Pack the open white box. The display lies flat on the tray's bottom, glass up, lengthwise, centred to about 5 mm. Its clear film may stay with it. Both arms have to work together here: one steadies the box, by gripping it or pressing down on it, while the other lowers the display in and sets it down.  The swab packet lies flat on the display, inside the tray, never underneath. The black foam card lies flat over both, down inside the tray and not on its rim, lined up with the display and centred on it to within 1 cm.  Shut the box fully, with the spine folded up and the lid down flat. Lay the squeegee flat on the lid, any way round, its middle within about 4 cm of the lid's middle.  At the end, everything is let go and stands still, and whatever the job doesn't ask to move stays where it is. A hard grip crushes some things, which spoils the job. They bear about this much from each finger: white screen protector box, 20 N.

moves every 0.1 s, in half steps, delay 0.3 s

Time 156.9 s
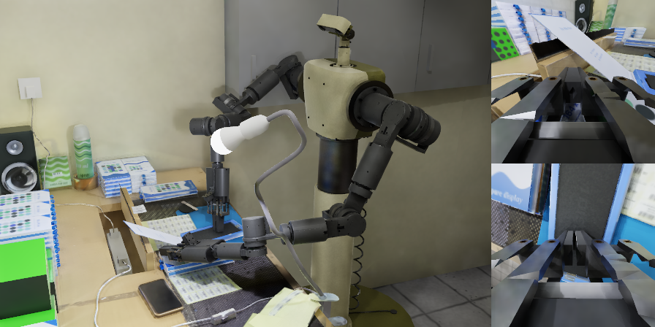C519 R476699657501596471435523573004e494626749 L436694612420528553555501583000e573657586

L523456518487512492500
L532456521485516492500
L538462524484516490500
Re492490501 L540464524486514490500
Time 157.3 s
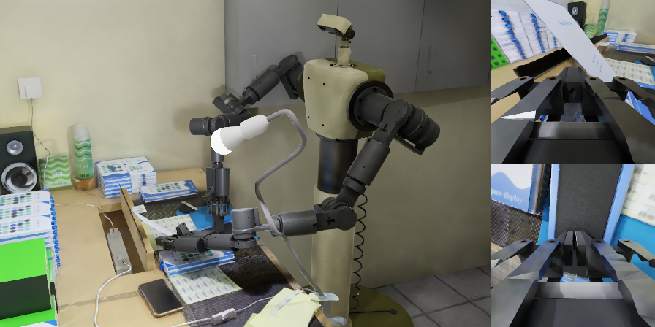C519 R476700657501596471435523573004e494626749 L434687619424530558561500579000e567652585

R497490507e487488508 L540472524487512492500
R492480511 L538476520489512492500
R479470532502510498500 L533482519491510493500
R467460548504520497500 L529486516491508495500e502498498
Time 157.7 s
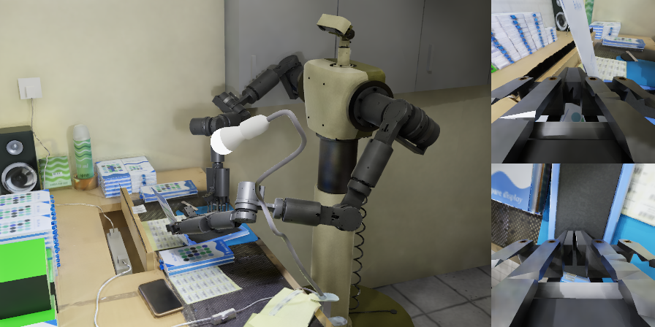C519 R476699657501596472435522573004e493625750 L442679624434541563569502572000e569650578

R444470576507546495514 L525492516493506495500e500502500
R428480593509570492514 L520494513495504497500
R426492603513580490526 L520496513493506497500
R430500603512586488518 L523494515493506495500
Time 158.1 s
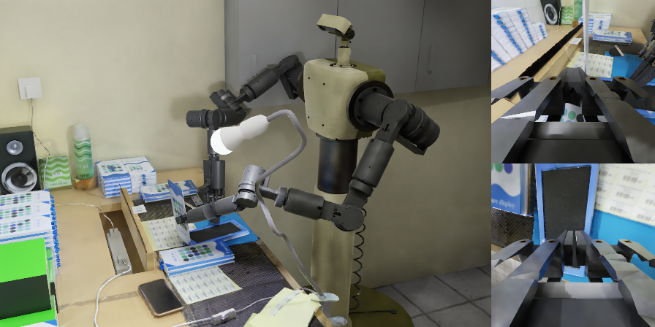C519 R471694666500597474446522581005e489625755 L449675628440548564574503567000e570648575

R444510592513586490527e496522523 L525494516493508495500
R457516582513584490518e506524509 L527496516493508495500
R469522572512582488528 L534498521493508493500
R474524567510580488519 L538502524490510491500
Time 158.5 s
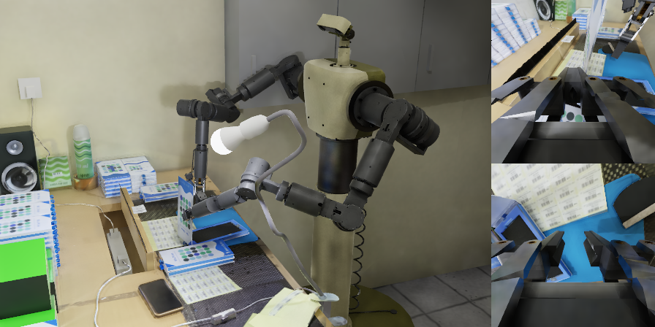C519 R456692687494599484506516598033e483626764 L454674632444553564577504564000e570647574

R471532559509566492513 L543506501477516483500
R468538552509554492500 L547510476466520477500
R475532531505530495512 L534506438459520474500
R482524513502508500512 L524508413455520471500
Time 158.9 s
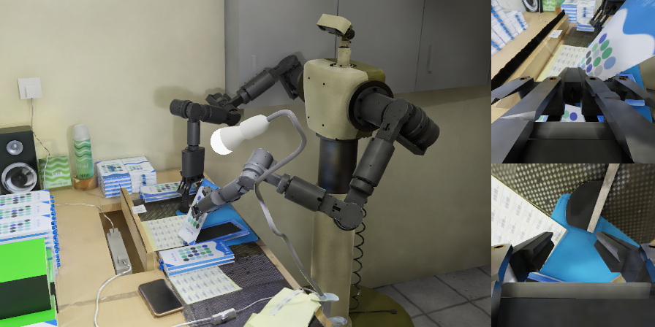C519 R449697701496600495563506578061e484629765 L461675636454561564582502557000e567643573

R490512504500500500509 L513500429466512479500
L508498460480508487500
Re506508497 L503500483491504495500
Re506508497 L499496496
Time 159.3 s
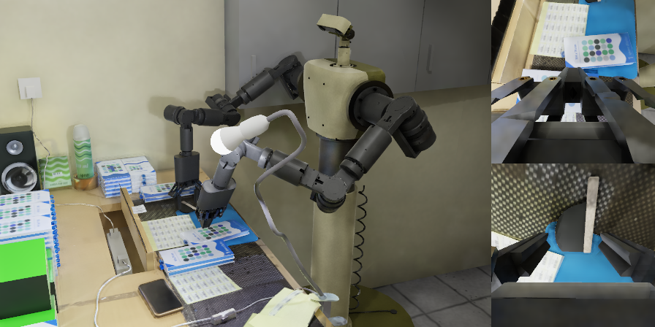C519 R445703708498600499577502564072e484630766 L468677622475585547589501545000e556626571

hold
Le497504509
Le495504509
hold
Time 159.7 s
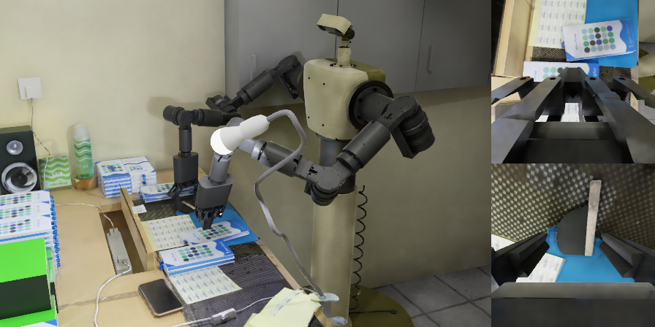C519 R444704708498600499577502564072e484631766 L469677619480588543591500542000e553621572

hold
hold
hold
R500506502
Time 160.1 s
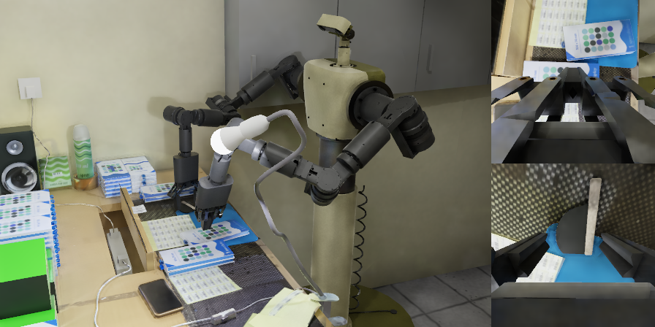C519 R444704708499600499577502564072e484631766 L469677619480588543590500543000e553622572

R501514504
R500516502
R500514500
R500510500
R500508500
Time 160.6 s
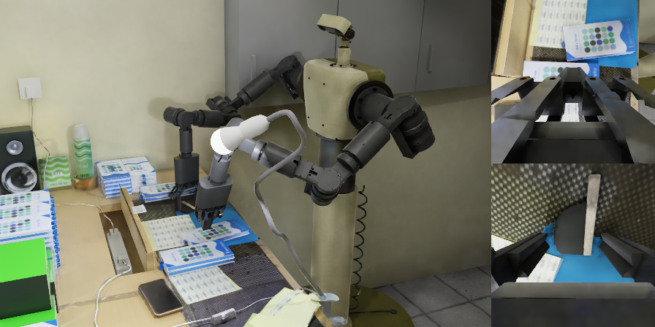C519 R445705708499600499576502564072e484631766 L469677619480588543590500543000e553622572

R500506500
hold
hold
hold
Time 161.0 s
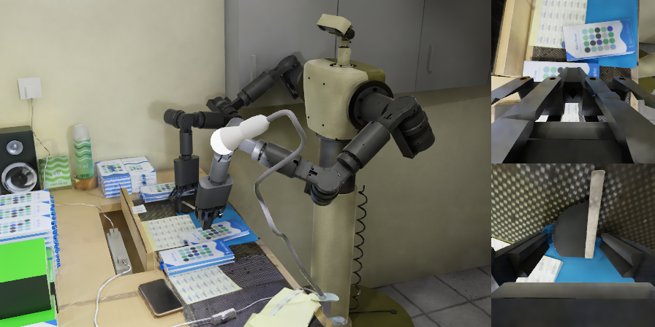C519 R445707708499600498577502564072e485632766 L469677619480588543590500543000e553622572

hold
hold
R500502500
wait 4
R500500500500500500491
R500498500500500500491
R500494500500500500482
R498492498500502502486
